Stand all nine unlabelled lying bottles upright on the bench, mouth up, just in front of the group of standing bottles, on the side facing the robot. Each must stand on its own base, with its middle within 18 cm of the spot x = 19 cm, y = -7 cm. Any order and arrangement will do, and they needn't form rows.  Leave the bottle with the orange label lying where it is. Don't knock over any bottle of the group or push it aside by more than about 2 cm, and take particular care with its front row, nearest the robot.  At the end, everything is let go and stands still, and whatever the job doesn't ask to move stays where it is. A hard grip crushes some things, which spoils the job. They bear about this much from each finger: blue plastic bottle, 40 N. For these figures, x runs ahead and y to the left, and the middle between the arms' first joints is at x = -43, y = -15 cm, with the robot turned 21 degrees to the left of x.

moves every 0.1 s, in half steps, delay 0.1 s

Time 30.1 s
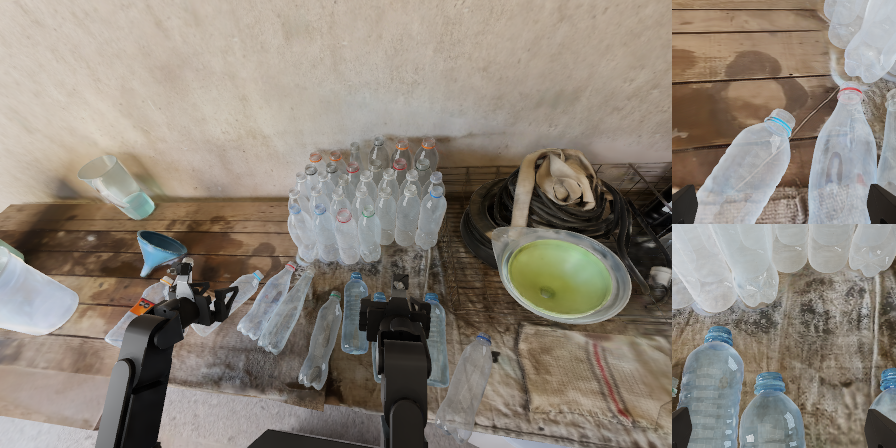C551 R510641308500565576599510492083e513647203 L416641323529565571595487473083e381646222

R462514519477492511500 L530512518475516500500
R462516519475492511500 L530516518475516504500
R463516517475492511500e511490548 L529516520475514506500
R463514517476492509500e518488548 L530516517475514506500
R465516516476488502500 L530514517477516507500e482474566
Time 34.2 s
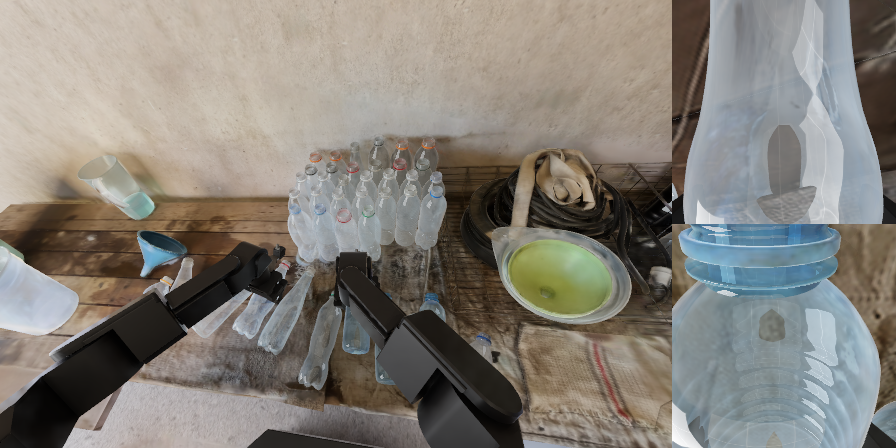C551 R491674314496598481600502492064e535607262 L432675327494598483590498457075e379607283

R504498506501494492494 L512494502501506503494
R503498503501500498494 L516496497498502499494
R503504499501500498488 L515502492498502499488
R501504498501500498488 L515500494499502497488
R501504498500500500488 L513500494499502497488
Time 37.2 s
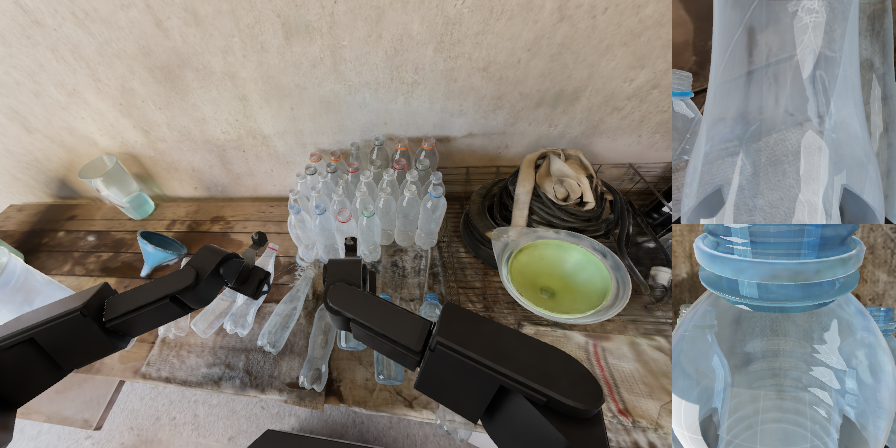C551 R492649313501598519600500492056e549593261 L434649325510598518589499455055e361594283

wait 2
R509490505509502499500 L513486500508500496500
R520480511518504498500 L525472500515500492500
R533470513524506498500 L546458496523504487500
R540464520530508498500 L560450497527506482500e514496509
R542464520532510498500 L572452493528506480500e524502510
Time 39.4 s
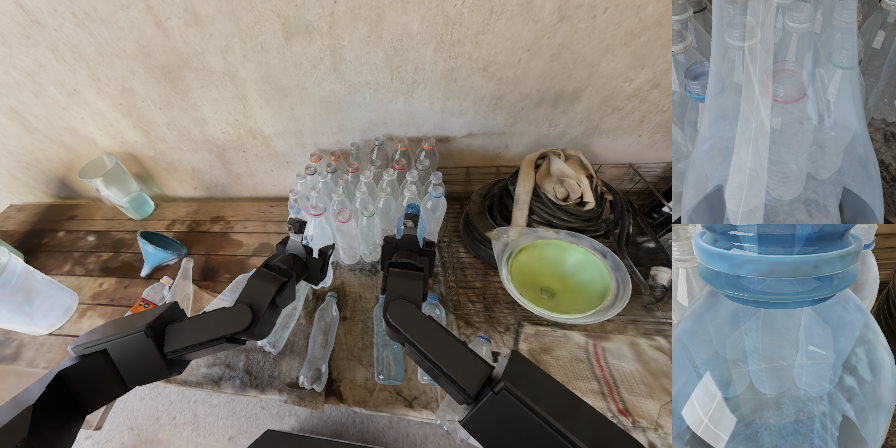C551 R529633340526543587596496473055e560604242 L480625337544541580588499452055e388609282

R534542543523506493500 L552546528519498487500
R529546527511508499500 L539552515506496494500
R533558522506508500500 L532568506502496494500
R529546533516506495500 L532564513511498491500
R526550522504508499500 L523568508
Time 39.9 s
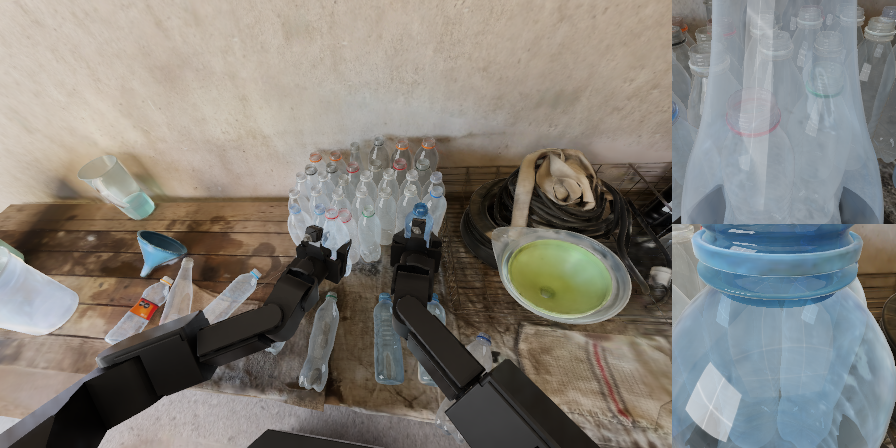C551 R535636350529520594596496471055e556611241 L488629344547519586588499452055e395616278

R518558510499506502500 L518572498496498499500
R515544511504504501500 L515556499501500496500e525532470
R515548513502506501500 L511566498497498497500
R507540504 L512556489
R504542499494504504500 L512548489494498500500
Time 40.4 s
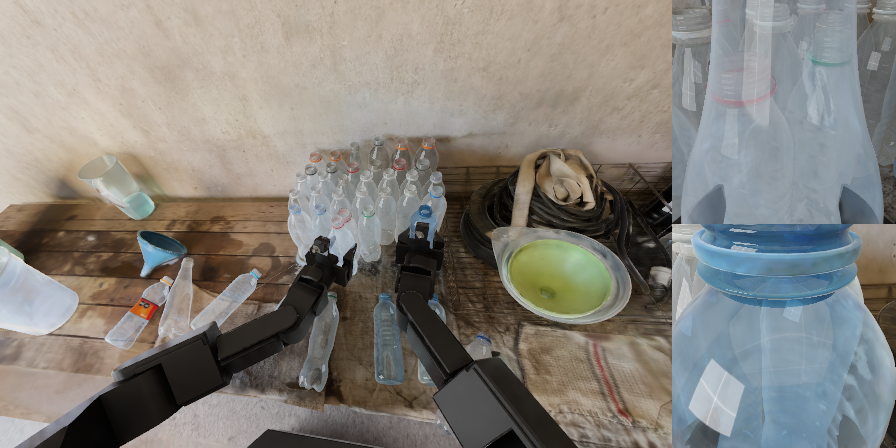C551 R538642353531515594595495469055e551614242 L489639346547516587588500453055e400621274

R501538496 L512538489
R499536496 L513538487492500497500
R496538494 L513540485492500499500
R495538496 L511540487492500499500
R497534497 L513534485492500497500
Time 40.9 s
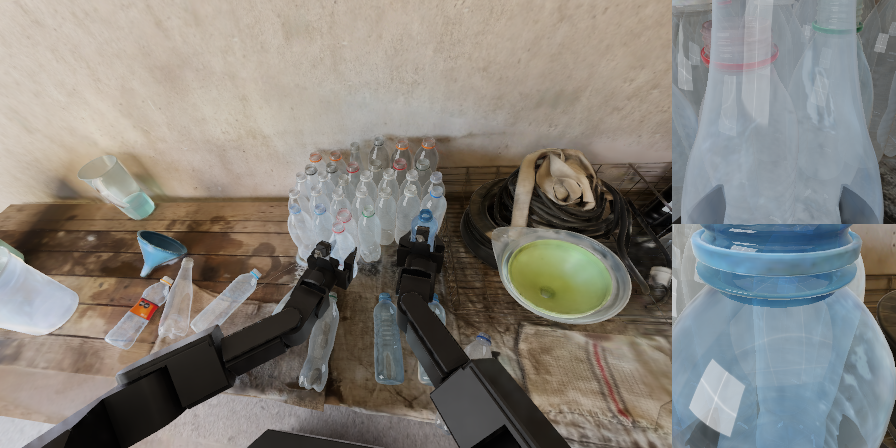C551 R539646353531515594595495469055e550615242 L489642346546515587588501453055e401622273

R497532495 L514534484492500497500
R497530495 L514536484492500497500
R497530495 L514534484492500497500
R495528496 L511532485492500499500
R495524496497500503532 L511528485492500499539
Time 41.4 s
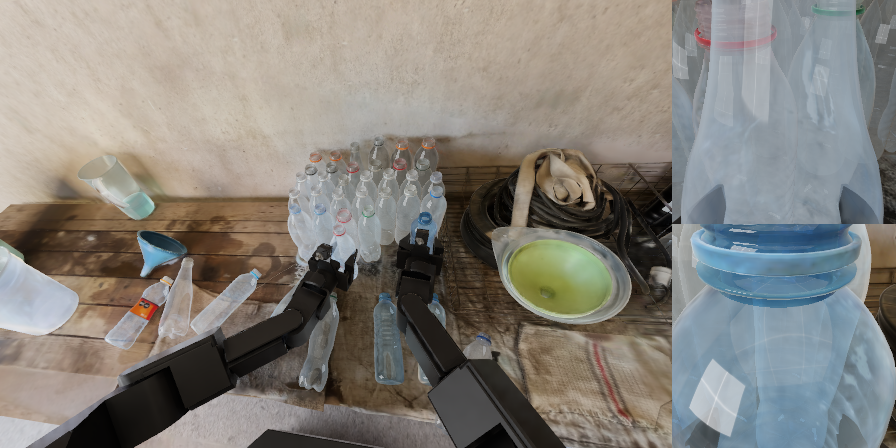C551 R539648353531516594595495469060e549616242 L489645346546515587588501453060e402622273

R495522496497500503532 L513524485492500497539
R497522495497502503522 L513524485492500497527
R497522495 L513524485492500497507
R497522495496502505500 L511518487
R495518496 L503510492
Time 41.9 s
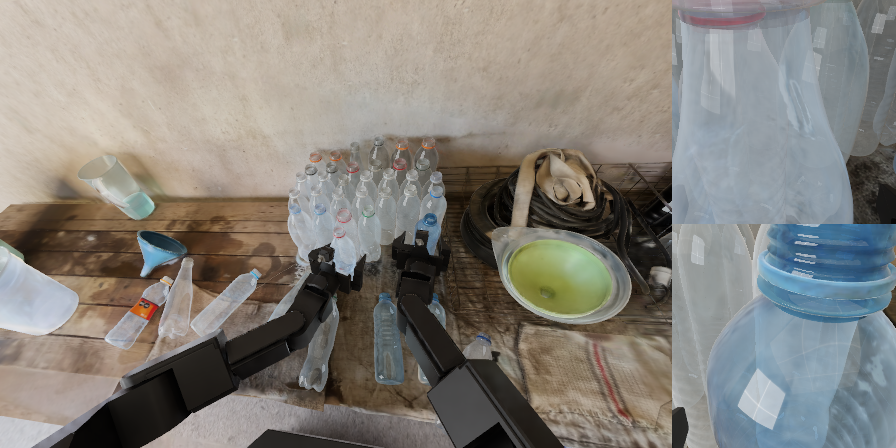C551 R539650353531517594595496469086e549616242 L491647344547517587588498453092e402623272

R499508497 L498504499
hold
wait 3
R495500490 L495502490
R492498480 L490498480
R484496465493496502500 L481498468494500504500
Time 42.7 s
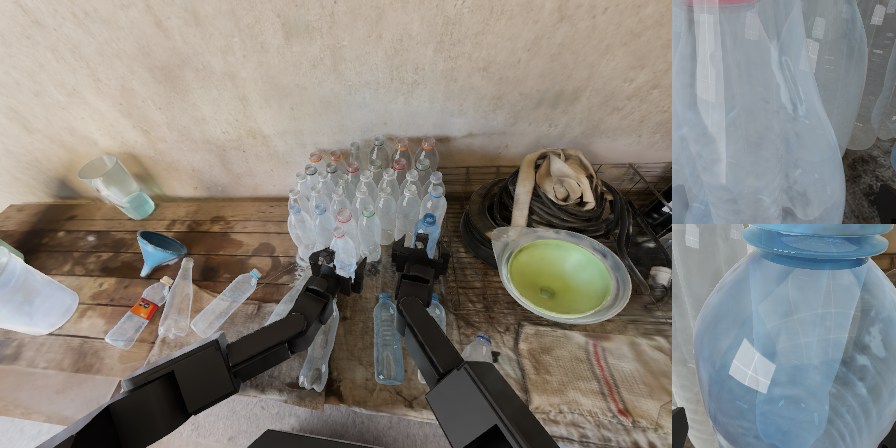C551 R538652351532518593595497468086e550617241 L490649343546519587589497454092e401624271

R475488460488494504500 L482490460491504508500
R478478452484492503500 L464486463488504511500
R467482447477488505500 L456490462481502513500
R455482440474484508500 L456488460478502514500
R453480438472484507500 L458482463477504513500
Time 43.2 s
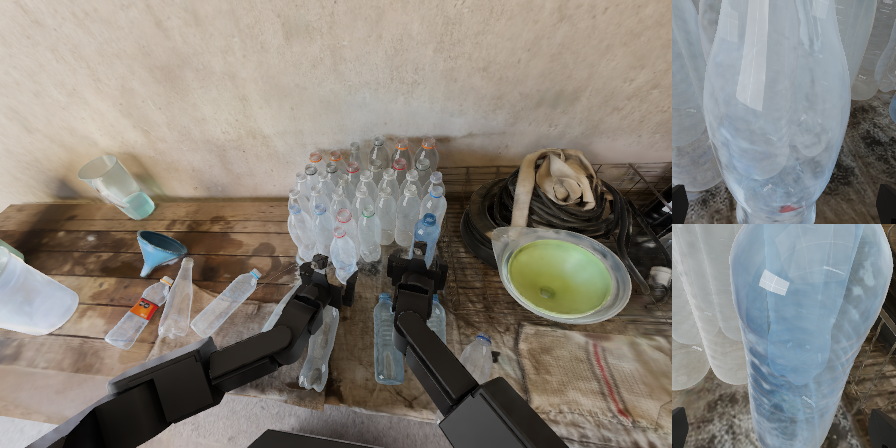C551 R532652339526541588596498473086e555615236 L482651333541542581590497456092e394624271

R452480435470484507500 L453478471476504515500
R450480437470484507500e529474489 L446472484478502516500
R467480461484488505500e518486491 L466466499490502509500
R470474464487490502500 L466470499489502509500
R471486448474490502500 L455486489476502515500e465472518
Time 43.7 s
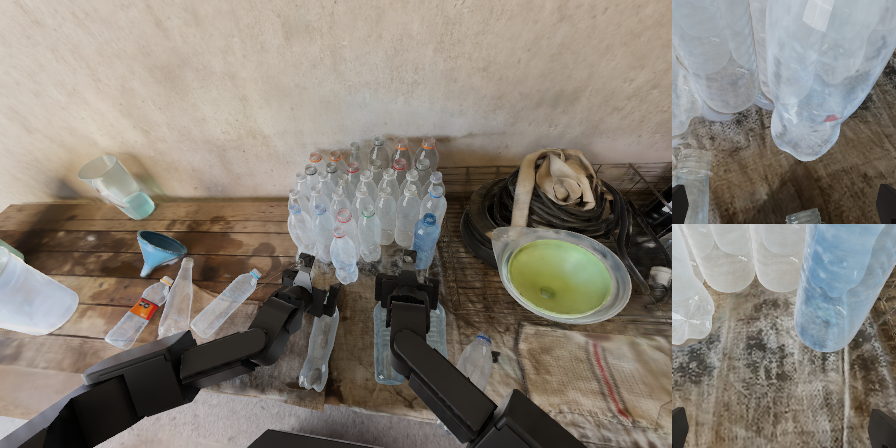C551 R522654322514568572598499482086e562610233 L472652325535568565590496456092e385619275

R475476466485490499500 L458478500488502511500e466476514
R473474468485490501500 L454474512489498509500
R469484449472488503500 L448476504478498514500
R480482466483488501500 L459470514490500509500
R482482473485490501500 L461474516491500508494
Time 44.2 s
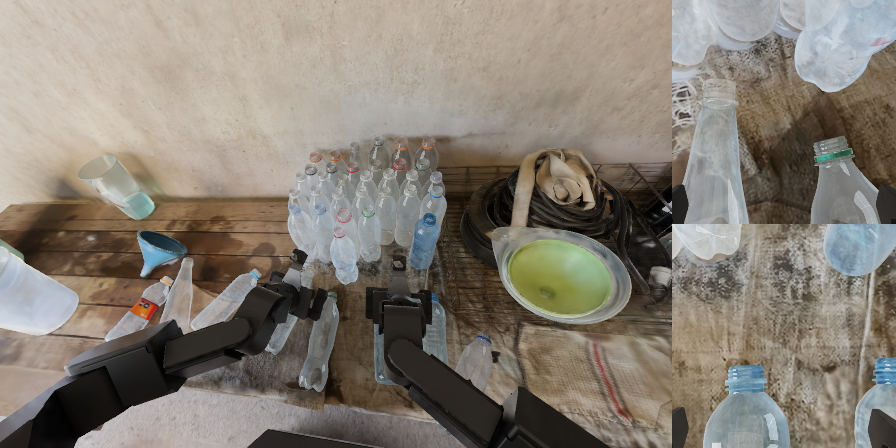C551 R516652313507580560599499489086e564606235 L463652324527581553590498457092e380614278

R481490464477492501500 L461486502482500511494
R479486468483492501500 L461480510488498511492
R485486476487492500500e504488506 L465476516493498508500
R489492475485492499500 L469482511491500508500
R492490480490494499500 L471486511494500506500
